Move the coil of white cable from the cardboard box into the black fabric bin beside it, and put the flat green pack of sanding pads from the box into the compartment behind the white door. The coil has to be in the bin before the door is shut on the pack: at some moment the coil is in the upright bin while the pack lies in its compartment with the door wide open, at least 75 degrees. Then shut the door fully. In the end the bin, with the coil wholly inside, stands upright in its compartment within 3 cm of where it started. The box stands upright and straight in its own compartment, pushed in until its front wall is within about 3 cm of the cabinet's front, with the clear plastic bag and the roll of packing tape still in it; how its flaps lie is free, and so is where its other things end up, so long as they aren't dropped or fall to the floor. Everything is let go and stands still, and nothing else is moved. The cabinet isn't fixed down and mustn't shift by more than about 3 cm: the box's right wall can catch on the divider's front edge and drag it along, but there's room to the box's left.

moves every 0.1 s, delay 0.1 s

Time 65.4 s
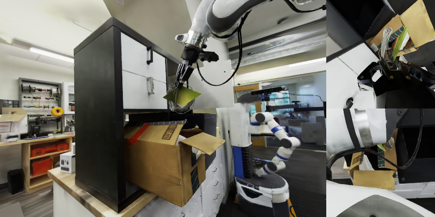C497 R520470398461584537510544411044e646425310

R524488512495513512490
R529489514495514513490
R531490514494516514490
R526493509495513512490
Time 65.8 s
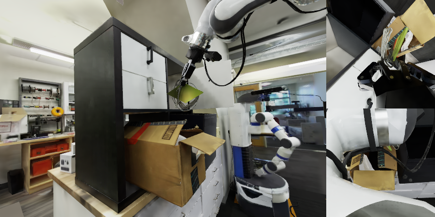C497 R526466405459583539494540409044e649425309

R530492512495514512490
R532491514494516514490
R526493509495513512490
R528493511495514513490
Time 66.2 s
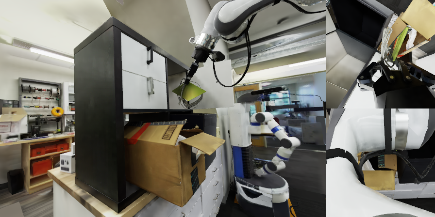C497 R533462412457580542476534409044e652425309

R528493513494516515490
R529493515492519517490
R530494517492520517490
R528495516491521517490
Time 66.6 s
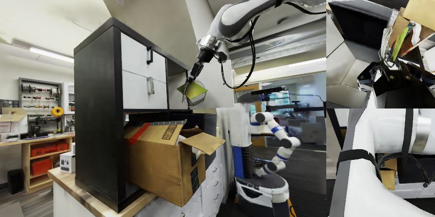C497 R541459420455577545454524414044e654425308

R525496514491521518490
R522497512490521518490
R521498511490520518490
R520499511490520518490
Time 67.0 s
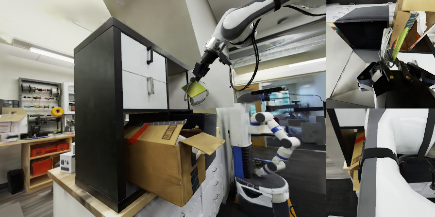C497 R548457428455575548434508425044e655425307

R519500511490520518490
R518501512490521518490
R516501512490521518490
R515502512490521518490
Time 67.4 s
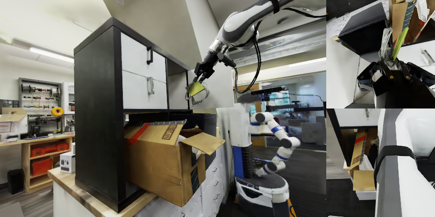C497 R553457433454573550420489442044e655425307

R514502513490520518490
R513503515490520518490
R512504517490521518490
R511504519491521518490
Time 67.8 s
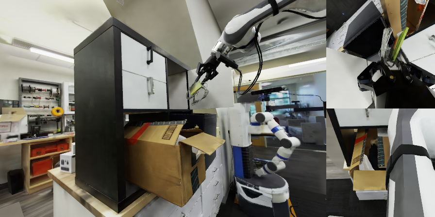C497 R558456438453571552413470461044e655425307

R510505521491521518490
R509506523491520519490
R508506525490520519490
R508506527490520519490
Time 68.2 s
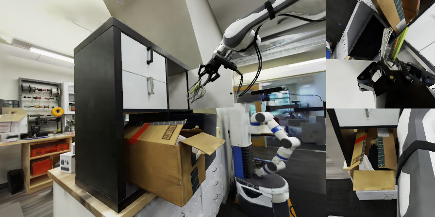C497 R562457444452569555413453484044e654425308

R508506530491520519490
R507505535491519520490
R506504539492519521490
R504505545492518522490
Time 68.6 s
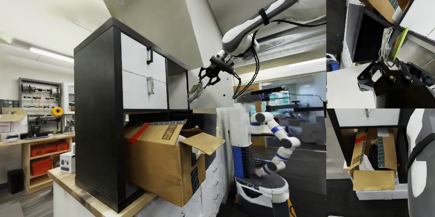C497 R565459452450566557423437505043e651425312

R503507549493517523490
R501508553494516523490
R500509555495515522490
R499506543498511516490
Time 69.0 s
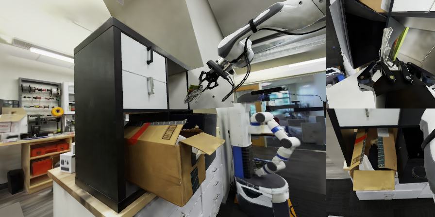C497 R566461464445559559442422524043e646426318

R496506543499510514490
R494505544499510515490
R495504544499509515490
R492507547501508512490
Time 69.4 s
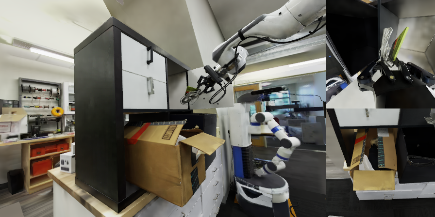C497 R565464475441552562458415532043e638429326

R489509550502507510490
R490507540502506506490
R485508540503504504490
R481508540504503504490
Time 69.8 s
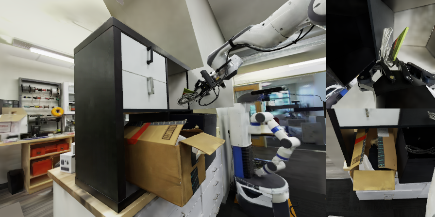C497 R561468486439547564468412535043e631434335

R485504533504502504490
R486507533504502503490
R488508530504502502490
R489507528504502502490
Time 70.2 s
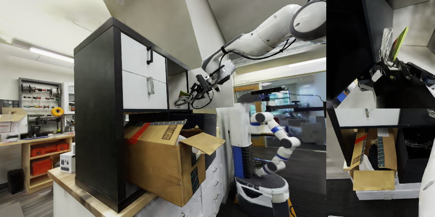C497 R555471494438544565470410533043e625439342

R493504522504502502490
R498506516503502502490
R502507512503502501490
R504510508502503501490
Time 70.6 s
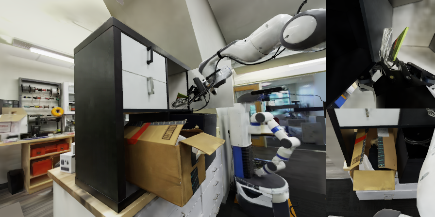C497 R551473499437542565471409531043e622443347

R505510507502503500490
R505512506502503500490
R506514506501503500490
R506516506501503500490
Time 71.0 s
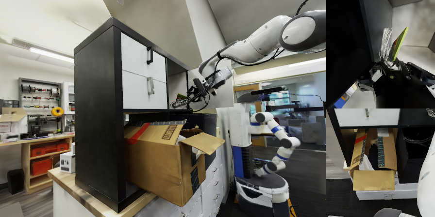C497 R551474499437541565472409530043e622443347

R506518506501503499490
R506519505501503499490
R506519505500503499490
R507518505500503499490
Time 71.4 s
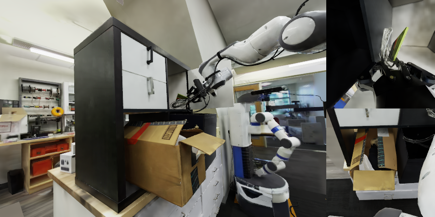C497 R551475499436540566473408530043e622444348

R507518505500503498490
R507518505500503498490
R507518505500503498490
R507518505500503498490
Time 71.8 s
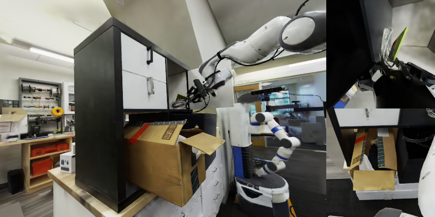C497 R551475499436540566473408529043e622444348

R507517504499503498490
R507517504499502498490
R507517504499502498490
R507517504499502498490
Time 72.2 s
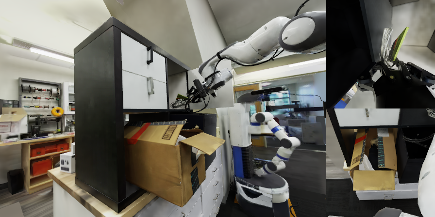C497 R551475500437539567474408529043e622444348

R506517503499502498490
R506517503499502498490
R506517503499502498490
R506517503499502498490
R506517503499502498490
R506517503499501498490
R506516503499501498490
R505516503499501498490
R505516503499501498490
R505516502499501498490
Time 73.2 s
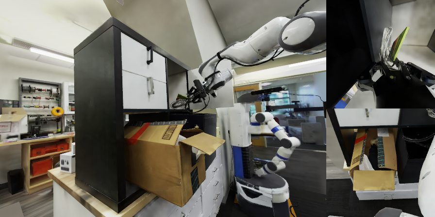C497 R551475500437539567474408529043e622444348

R503511504499501498490
R500506505498501498490
R498507506498501498490
R495509508498501498490
R496511508499501498540
R497514507499501498540
R498517506498501498540
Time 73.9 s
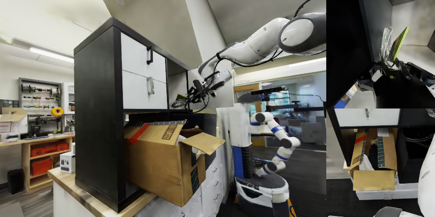C497 R551475500437539567474408529043e622444349

R499515504499501498537
R500506503500501499525
R501499502501501500512
R501495501
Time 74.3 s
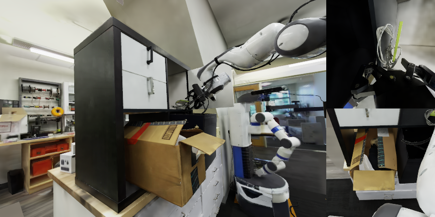C497 R550483502438542566472409531089e620446351

R501496500
R502497500
R502499500
R508496493
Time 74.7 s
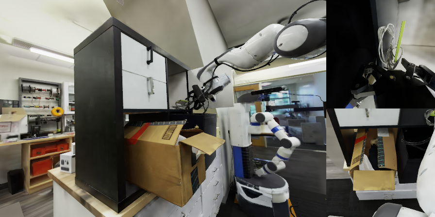C497 R550484502438542566472409531089e620447351

R513493486
R518490479
R522487472
R523483465
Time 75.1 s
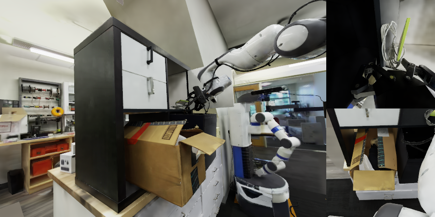C497 R552486502439541567472409530089e621446351

R523481461
R516477453498502500460
R509474447497503499460
R501474444497504498461
